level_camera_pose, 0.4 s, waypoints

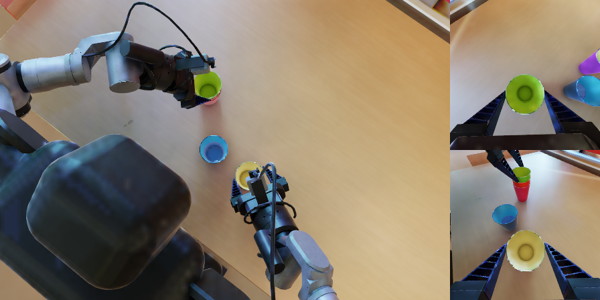R 63 1153 116, -30 61 73, 92 0 39, 82. L -51 1138 357, 66 75 5, 8 0 -100, 81. Camera 1253, 0 99 16, 100 0 0
R516788279470561573592500539082 L487785339566575505508500400081

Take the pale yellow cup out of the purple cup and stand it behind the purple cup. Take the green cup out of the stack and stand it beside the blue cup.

R516787279470562573592499538066 L487783339566575505508500400066
